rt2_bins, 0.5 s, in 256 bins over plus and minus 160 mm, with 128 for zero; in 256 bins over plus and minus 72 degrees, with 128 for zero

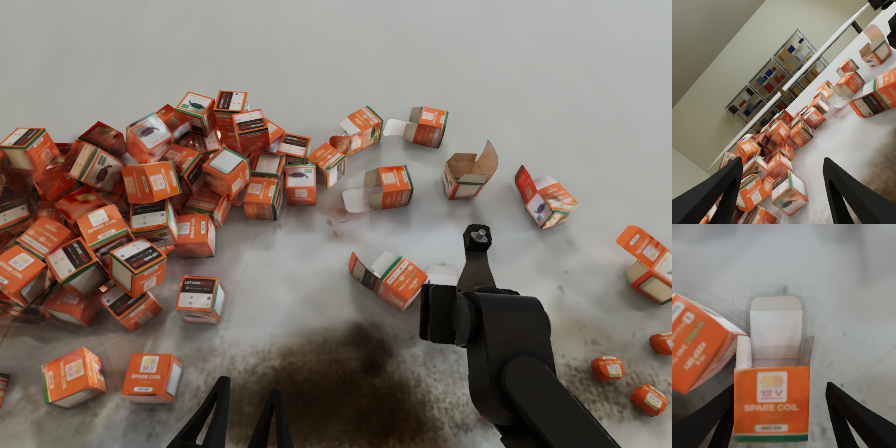R 557 -101 44, 42 -6 -90, -10 -99 2, 66. L 439 153 141, 97 -19 11, -6 -70 -72, 62. Camera 361 88 579, 53 -5 -84, -4 -100 4

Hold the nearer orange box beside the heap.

0 128 128 128 127 128 128 99 128 128 128 128 128 128 97
